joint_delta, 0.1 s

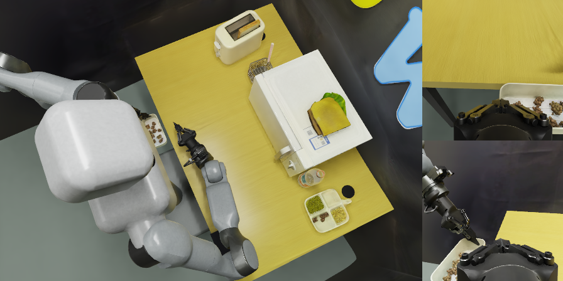R joints -26 58 -62 97 31 7 -25, 180 225 102, -23 94 -26, 97 24 0, 0. L joints 146 -48 -36 -117 -37 -13 -14, 88 338 11, 67 -4 -74, 0 -100 5, 1. Camera 163 -211 1361, 10 23 -97, 91 -42 0

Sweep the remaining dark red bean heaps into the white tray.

R506481504515506500493515 L528502478476495503497499
